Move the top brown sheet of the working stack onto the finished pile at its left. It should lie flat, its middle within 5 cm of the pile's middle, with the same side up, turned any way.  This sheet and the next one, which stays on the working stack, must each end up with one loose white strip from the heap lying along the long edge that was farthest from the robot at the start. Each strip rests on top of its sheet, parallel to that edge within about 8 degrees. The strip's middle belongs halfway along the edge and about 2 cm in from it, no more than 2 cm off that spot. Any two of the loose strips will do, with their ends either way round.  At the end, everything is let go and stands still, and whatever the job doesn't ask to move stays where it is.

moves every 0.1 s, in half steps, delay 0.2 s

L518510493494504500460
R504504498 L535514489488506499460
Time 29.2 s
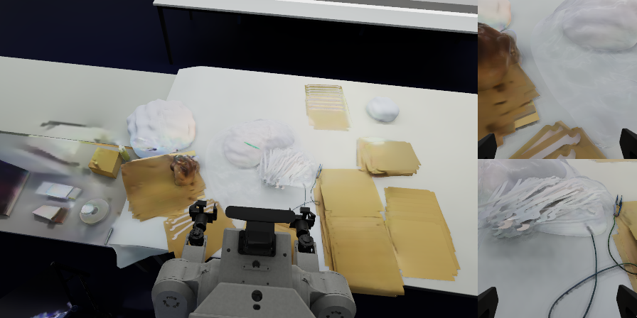C556 R581817388505536593600502493088e564808230 L464816395509536593599501490090e454807236

R504504498 L572532475474512498460
L596544467466516497480
L610546464462518497500
L608544466462518497500e510514529
L606546468464518497500e515516535
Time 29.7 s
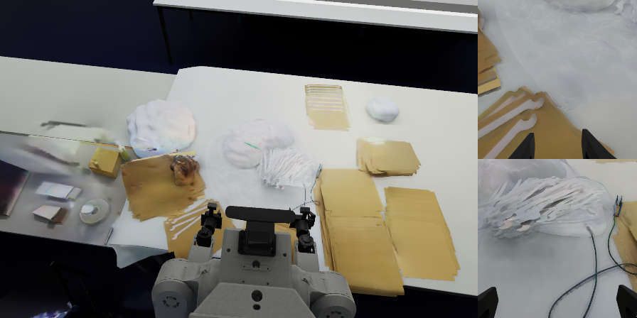C556 R581817388505536593600502493088e564808230 L482828387519558579598496479034e454807238

L608550468462520495500
L600550468466516497500
L601562462462520501500e296514662
L587572461466520505500e327508649
L579582460470516506500e363502629
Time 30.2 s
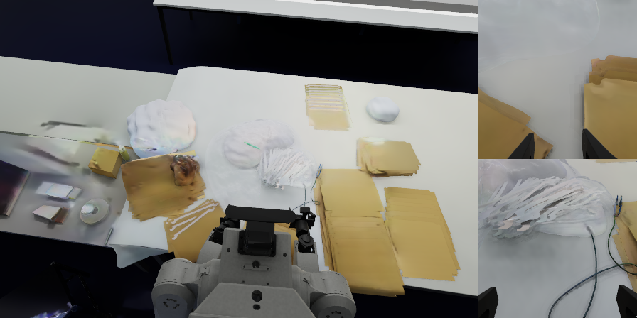C556 R581817388505536593600502493088e564808230 L503836381530573562595485472034e447810248

L556572466479512508500e394498604
L525554482486506507500e420494580
L500522502496502506500e455494545
L487496517
L497488512
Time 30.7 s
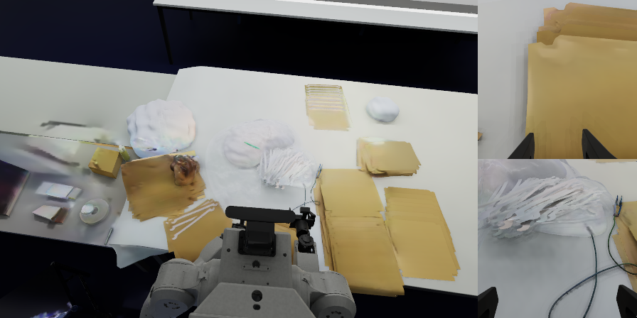C556 R581817388505536593600502493088e564808230 L514850374532582547593483467034e428811265

L508490503
L508490503
L506490504
L506492502
L504494502
hold
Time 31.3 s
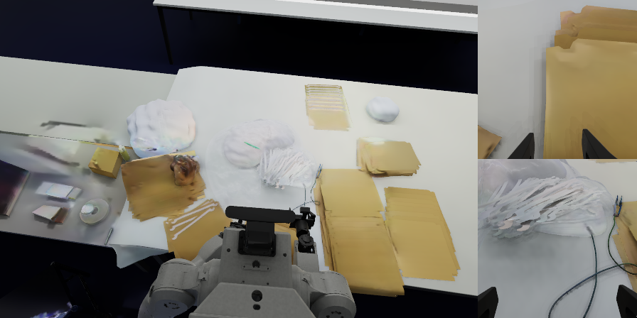C556 R581817388505536593600502493088e564808230 L514849375531582548593484467034e426810266

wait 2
L496508500
L492516501
L490526501500498500500e463490521
L492534499e458488527
L486528501
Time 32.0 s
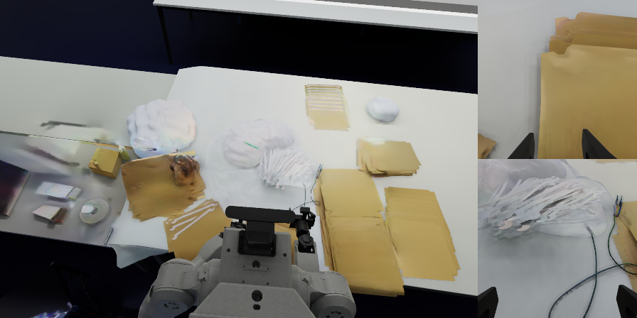C556 R581817388505536593600502493088e564808230 L515850375533580550593482468034e425810267

L482518507
L492508503
L496506500e485496513
L496504500e487496511
L492504503
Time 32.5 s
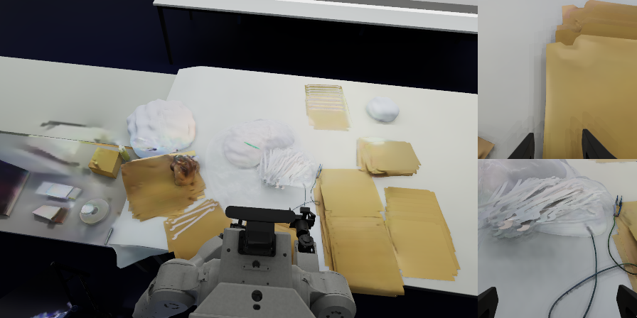C556 R581817388505536593600502493088e564808230 L514853375532580550593482468034e421809270

L492504503
L494506498
L496504498
L496504498
hold
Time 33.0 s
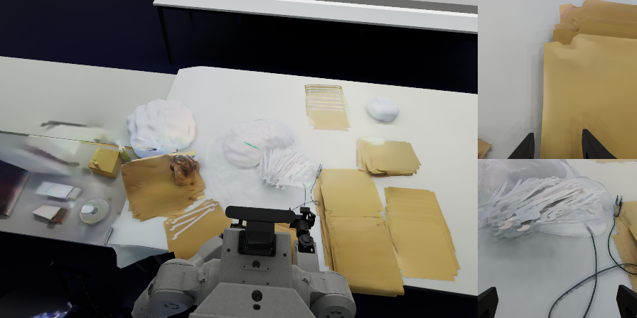C556 R581817388505536593600502493088e564808230 L514854375532581549593482468034e420809271

hold
L500500500500500500466
L500500500500500500466
L500500500500500500480
L500500500500500500492
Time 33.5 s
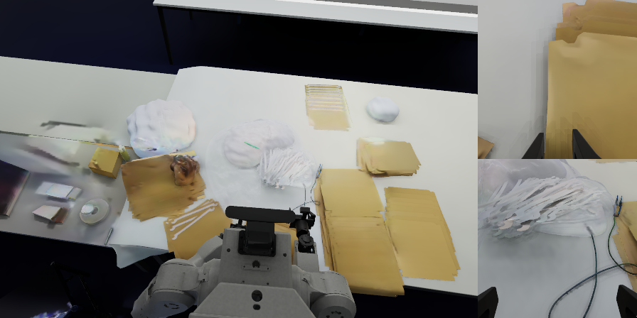C556 R581817388505536593600502493088e564808230 L514854375532581549593483468009e420809271

L500500500500500500492
L500500500500500500492
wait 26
R489500513496496500460 L496488500
R478502526492494499460 L492476499
R452502558486486497460 L466458497500496500492
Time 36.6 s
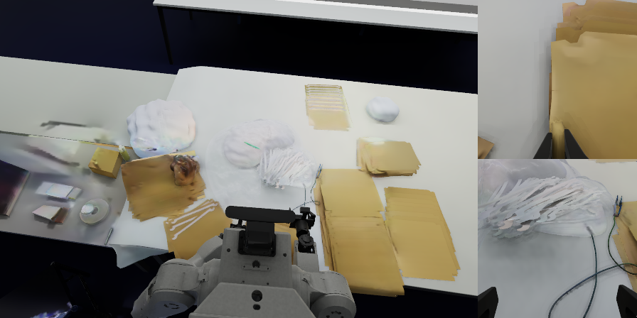C556 R580818388505538592600503494075e565809233 L513854375532581549593483468009e418808271

R436500581480480496477 L445446492500492500492e451476488
R427498598478476496492 L408464481500482500492e433464465
R428494604477476494500e543532643 L382484479502474500492
R422504606475476494500e538524654 L364500472500468502492
R416512611473474494500e542516661 L371506460496470500492
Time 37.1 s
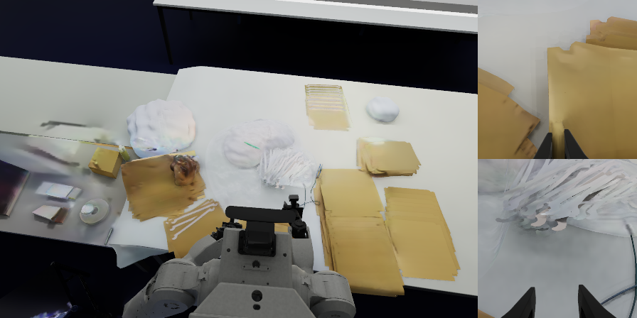C556 R565820403492553585600501508032e571814251 L496843376526579555596483480009e410803265

R422514606475476494500e610498662 L375502461496470500492
R427518600478478496500e671474674 L371500466498468500492e479454407
R454520580481482491500e666466652 L367500468498468500492e497458404
R477522568483488489500e632466628 L367502464498466498492e505460403
R496516548489492489500e599468595 L365502460498464498492e511460405
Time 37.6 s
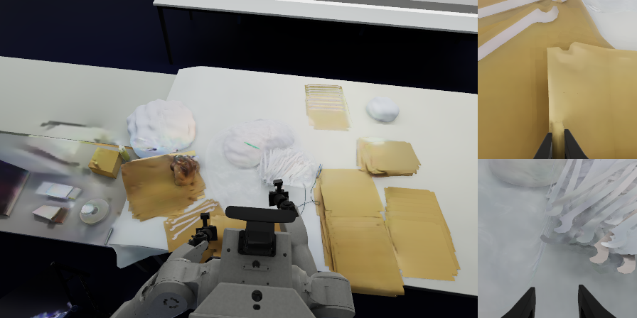C556 R548823418480563575597504523032e584815274 L463843371509580559599485505009e400791247

R508504531495496492500e569476561 L359502460498462498492e515462411
R517496517 L367508462498466498492
R516498505 L385514465498470498492
L424530472496482496492e529492456
Re533486514 L440542480498490498492e534502469
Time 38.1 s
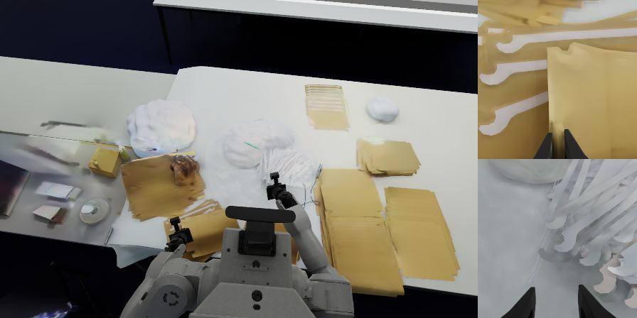C556 R548825425481567571597501526032e600811288 L430842364492580560593484533009e402784231

Re541482517 L461542487
R508498503 L471540488
R519492511502506496500 L481528493
R494500498e535484517 L488516497e512506495
R481506493e535484515 L496506500e516508495
